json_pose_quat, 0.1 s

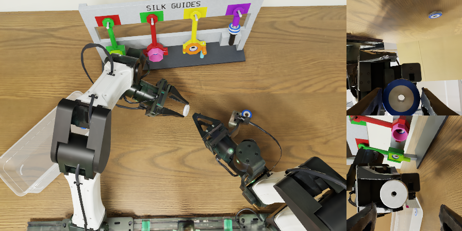R 287 -41 126, 76 62 -17, -4 -22 -98, 57. L 321 4 135, -29 -88 -38, 93 -36 12, 33. Camera 43 39 904, 32 -1 -95, -2 -100 0
{"right": {"position": [0.287, -0.041, 0.126], "rotation": [0.560, -0.712, 0.279, -0.317], "gripper": 0.057}, "left": {"position": [0.321, 0.004, 0.135], "rotation": [0.355, 0.702, 0.442, -0.431], "gripper": 0.033}}

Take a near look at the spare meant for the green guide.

{"right": {"position": [0.283, -0.048, 0.118], "rotation": [0.548, -0.721, 0.282, -0.316], "gripper": 0.058}, "left": {"position": [0.338, -0.011, 0.139], "rotation": [0.360, 0.834, 0.271, -0.319], "gripper": 0.000}}
